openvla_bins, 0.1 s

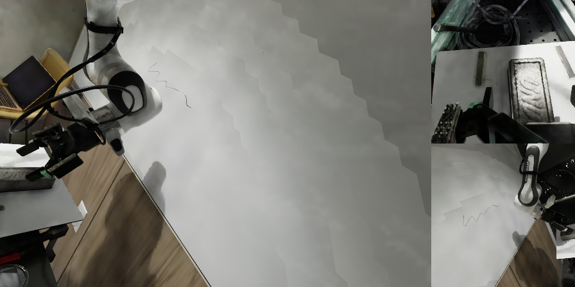R -430 50 468, -75 52 -41, -66 -58 48, 88. Camera 499, 54 -81 -25

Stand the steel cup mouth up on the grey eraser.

139 136 118 120 132 133 255
